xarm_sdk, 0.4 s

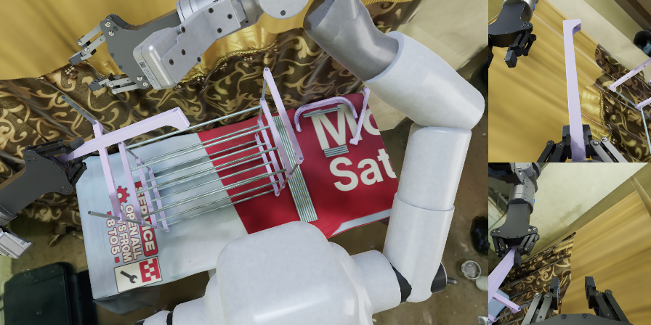R 377 179 850, -3 96 -26, 64 22 74, 30. L 327 251 731, 42 -91 -3, -62 -26 -74, 13. Camera 121 44 1231, 23 -6 -97, -25 -97 0
right.set_servo_cartesian([377.1, 179.2, 850.2, 109.4, -38.4, 169.6])
right.set_gripper_position(354)
left.set_servo_cartesian([327.1, 251.2, 730.8, -92.6, -42.1, -153.6])
left.set_gripper_position(153)

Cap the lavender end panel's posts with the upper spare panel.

right.set_servo_cartesian([313.7, 127.9, 838.0, 96.2, -42.9, 194.7])
right.set_gripper_position(359)
left.set_servo_cartesian([281.9, 217.0, 768.3, -72.6, -39.4, -180.0])
left.set_gripper_position(0)
